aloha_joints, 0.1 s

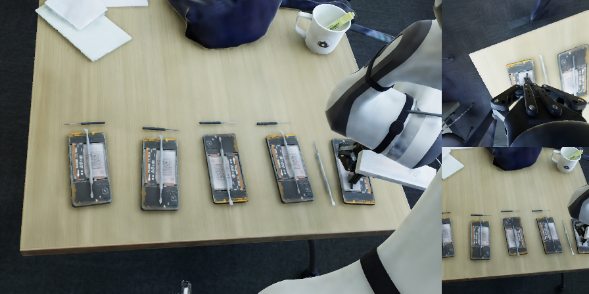R joints -30 39 -2 -128 2 167 -18, 444 -273 22, 0 0 -100, 27 96 0, 5. Camera -32 211 850, 53 -21 -82, -9 -98 19
[-0.519, 0.683, -0.027, -2.233, 0.033, 2.910, -0.317, 0.05]

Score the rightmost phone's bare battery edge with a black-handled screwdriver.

[-0.521, 0.681, -0.025, -2.232, 0.031, 2.906, -0.323, 0.22]
